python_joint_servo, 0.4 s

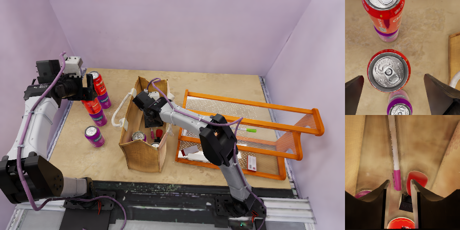R joints 52 128 108 -45 18 37, 337 78 75, 48 13 -87, 19 -98 -4, 26. L joints 13 78 76 -40 14 8, 370 353 247, 75 -8 -65, -5 -100 6, 82. Camera -127 -15 860, 55 0 -83, 4 -100 2
right.servo_j([0.908, 2.229, 1.883, -0.784, 0.310, 0.653])
right.gripper.move(0.026)
left.servo_j([0.228, 1.361, 1.326, -0.689, 0.245, 0.142])
left.gripper.move(0.082)

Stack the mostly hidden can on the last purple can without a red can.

right.servo_j([0.975, 2.003, 2.018, -0.985, 0.356, 0.733])
left.servo_j([0.247, 1.476, 1.697, -1.172, 0.642, 0.615])
left.gripper.move(0.076)
